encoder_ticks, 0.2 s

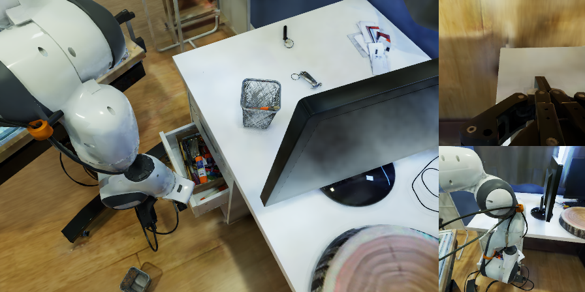R joints 6 87 -8 -103 -52 204 -9, 411 95 -265, 8 20 -98, -92 40 1, 0. Camera 692 -46 666, -30 35 -89, 75 66 0
2115,3033,1960,881,1454,4374,1946,0

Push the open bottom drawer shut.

2068,3080,2018,959,1434,4391,1930,0
